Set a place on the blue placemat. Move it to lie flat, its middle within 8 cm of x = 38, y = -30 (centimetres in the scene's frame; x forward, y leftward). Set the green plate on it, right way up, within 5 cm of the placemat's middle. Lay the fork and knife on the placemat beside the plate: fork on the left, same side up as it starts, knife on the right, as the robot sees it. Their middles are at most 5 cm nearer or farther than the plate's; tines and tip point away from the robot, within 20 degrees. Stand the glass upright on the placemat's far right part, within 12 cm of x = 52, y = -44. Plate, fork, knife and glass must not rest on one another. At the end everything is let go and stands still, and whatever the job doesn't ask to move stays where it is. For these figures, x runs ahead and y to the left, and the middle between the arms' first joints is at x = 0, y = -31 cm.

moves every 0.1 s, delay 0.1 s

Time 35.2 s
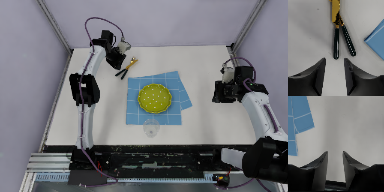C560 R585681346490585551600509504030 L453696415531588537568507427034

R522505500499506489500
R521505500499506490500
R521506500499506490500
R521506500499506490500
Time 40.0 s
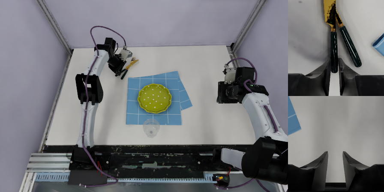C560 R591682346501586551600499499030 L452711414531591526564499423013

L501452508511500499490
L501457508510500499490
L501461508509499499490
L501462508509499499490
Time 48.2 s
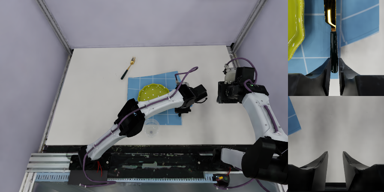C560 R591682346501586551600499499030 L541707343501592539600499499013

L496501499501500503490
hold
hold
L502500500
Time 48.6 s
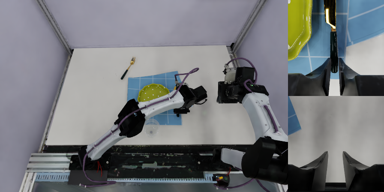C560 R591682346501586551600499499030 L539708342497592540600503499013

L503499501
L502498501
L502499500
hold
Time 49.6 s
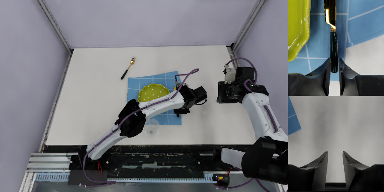C560 R591682346501586551600499499030 L539709342497592540600504499019

L503499501
L503498501
L503498501
L503498501
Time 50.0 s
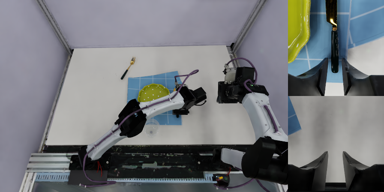C560 R591682346501586551600499499030 L539710342496592540600504499025

L504486501502500496500
L503474501503500494500
L504461502504500492500
L505449503505500491500
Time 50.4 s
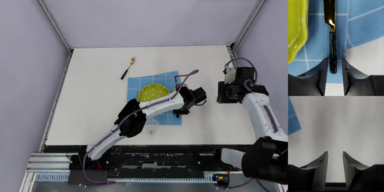C560 R591682346501586551600499499030 L539710342498591540600503499025

R490500494502496501500 L502443508506501489500
R479500489505492503500 L496443513506502490500
R470501483507489505500 L482456521505503493514
R463502479508486506500 L472470527504505496514
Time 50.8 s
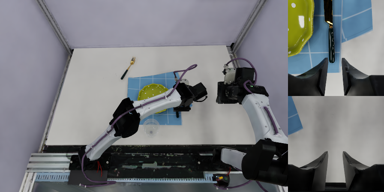C560 R589682345499585553600500502030 L540698343506589544600495498027

R462503480509486506500 L463485535503506499510
R472504488507489505500 L473491529502505499500
R473505488507489505500 L477490528502507498500
R473505489507490506500 L479489525502508497500
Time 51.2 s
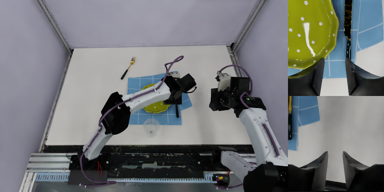C560 R579681339488580559599504514030 L529696352505589546600496497039

R467506485508488506500 L473488526501510497500
R472504487507490506500 L478484523502508496500
R472503488507490506500 L476483528502507496500
R471504488507490506500 L476485528502508496500
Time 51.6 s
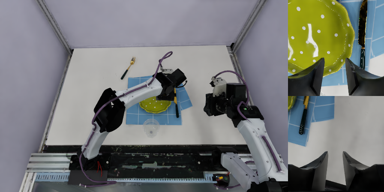C560 R571681335478575562597507525030 L520697359506589546600498492039

R466506485507488507500 L472489529502510497500
R472505487506490506500 L477490524502508497500
R473504488506491506540 L475488526502508497500
R472504488507491506540 L476487526502509497500
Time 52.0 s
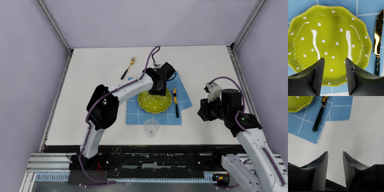C560 R562681331468570564593509537035 L511697367507589546599498488039

R467506485507489507540 L472487529502510497500
R475505489506492506521 L476487524502509497500
R476504491507493506517 L475488526503509498500
R475504491507493506507 L475488525503510498500
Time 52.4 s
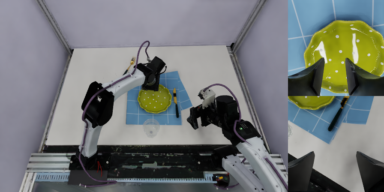C560 R554681326456563564587511548085 L502697374508589546599499484039

R470506487508491506500 L472488528503510498500
R477505491506494505500 L477488523503509497500
R478503493507495505500 L474487526503508497500
R477502495508495505500 L475488526503509497500
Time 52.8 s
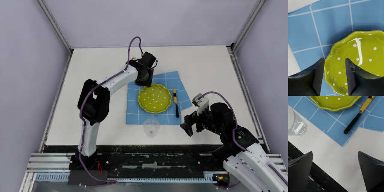C560 R544681320445557561579512560089 L492698382509588546598501479039

R472504491509494506500 L472488529503510497500
R477503494508495505500 L477488525503509497500
R478501496508497506500 L476488528503509497500
R477499497509497507500 L478489530504510497500
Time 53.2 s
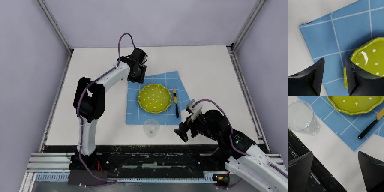C560 R536682315436551557571511569089 L482698388510589545597502475039

R472500493510495508500 L475489534504511497500
R477500494508495507500 L479494529503509498500
R477498496509496507500 L477499530502509499500
R477497498509497508500 L479504527500510499500
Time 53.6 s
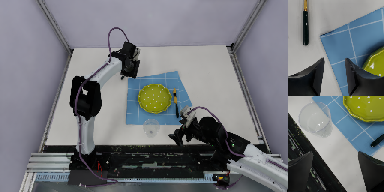C560 R528683311428545553563510577089 L473694396512587548595503470039

R476499496509496507500 L480504526500510499500
R478501495507496506500 L479504522499509499500
R485499501506499506500 L484503515499507499500
R487498501506500506500 L489502511498507498500
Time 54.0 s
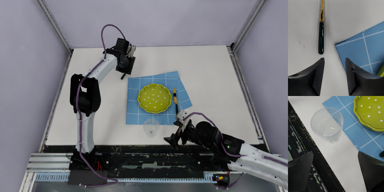C560 R522683308422539550557508582089 L466695404514586549594504466039

R489499501505500505500 L493502509498507498500
R489501500505499504500 L494503509498507498500
R491502501504500504500 L493503508498506498500
R493502501504500503500 L492504507498505498500
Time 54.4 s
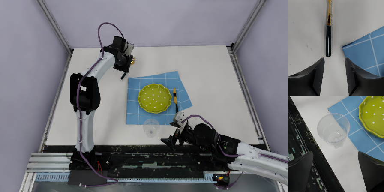C560 R518682307420534549554507584089 L463695407515586549593505463039

R493502500504500503500 L493503507498505498500
R493501500504500503500 L494503508499504497500
R494503501504500503500 L495503507499504497500
R497503502503500502500 L497503505498504497500
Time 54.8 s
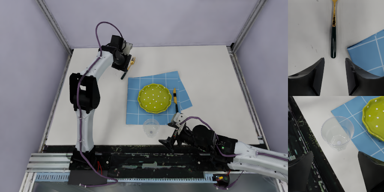C560 R516682306418532547552507585089 L461695409515586548592506461039

R499503503503501502500 L499503504498504497500
R500502503503501502500 L501502504498504497500
R501503502503501501500 L501503502498503497500
R501504502 L501503501498503497500
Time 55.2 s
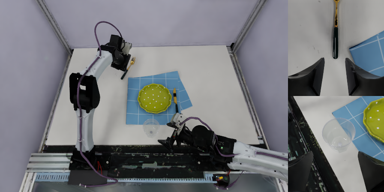C560 R515681306417531547551507586089 L460695409515586548592506460039

R502505502 L501503501499503497500
R502504502 L501503501499502497500
R501501502 L501502501
R500498502
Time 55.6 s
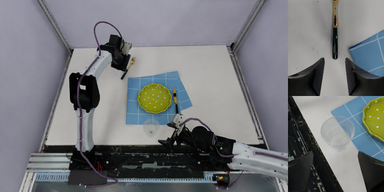C560 R515683306418531548552506585089 L460696410518587547591504459039

R499498501
hold
hold
hold
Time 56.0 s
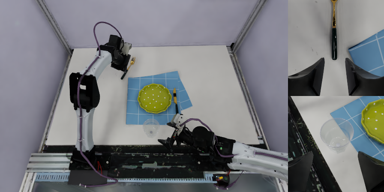C560 R515682306418529549552505585089 L460696410519587546591502458039

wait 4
R496510502497500495500 L502510507498501501500
R492519504495501490500 L504522514495501502500
R487530508492501483500 L505531516493502502500
R481529511491501481500 L504541509490502503500
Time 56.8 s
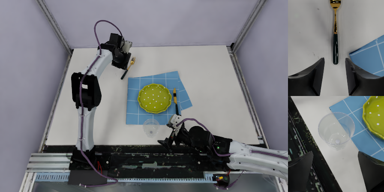C560 R515689306421538547553503585089 L461697414519586547591503458039

R476515515493502485500 L501539496489502503500
R474507515494502488500 L500529492491501503500
R474502517496502493500 L499521490493501502500
R474502519497503495500 L500517493495501501500
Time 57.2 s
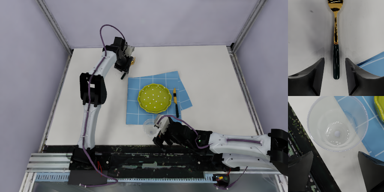C560 R511700308431558543553500585089 L462708416518590540590501457039

R475505520497503495500 L500513495496501501500
R474503520497503495500 L501511495497501501500
R478495517499503499500 L501507496497501501482
R484490513 L501505496498501501482
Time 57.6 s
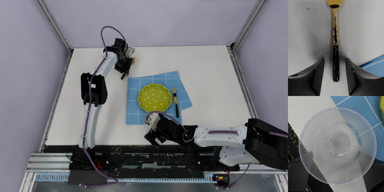C560 R503704313438567541554498584089 L462711415517591537590501457037

R494491508 L500505496498500501486
R496492507 L500505495
R496492507 L499505496
R496492507 L499505496
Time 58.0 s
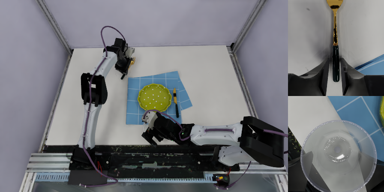C560 R502704314438567541554498584089 L462711415517591537590501457021

R496492506 L499505496
R497495504500501501481 L499505497498500501485
R500499501500500500481 L499504497498500500485
R502502500499500499485 L498504498499500501490
